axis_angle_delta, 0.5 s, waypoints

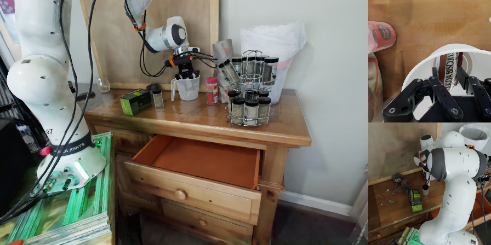R 532 296 56, 10 -10 -99, -73 67 -14, 40. Camera 206 -599 347, 26 85 -46, 94 -34 -9

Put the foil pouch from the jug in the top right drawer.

position: -0.9 1.4 0.6; rotation: 0.67 0.74 0.06 8.1; gripper: 4.0
